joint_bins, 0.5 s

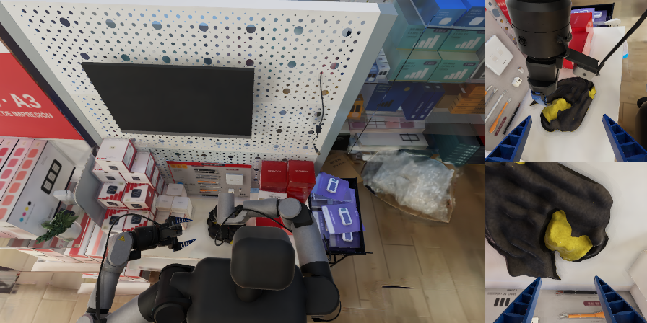R joints -94 -13 89 -78 110 -64 -7, 378 140 101, 25 15 -96, -21 97 10, 59. L joints 31 56 32 -126 -59 -68 -7, 250 244 248, 37 -79 -49, -93 -30 -22, 76. Camera -82 10 1336, 53 3 -85, 6 -100 0

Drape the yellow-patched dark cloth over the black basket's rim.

128 132 128 136 126 129 123 152 128 128 128 128 128 128 128 194
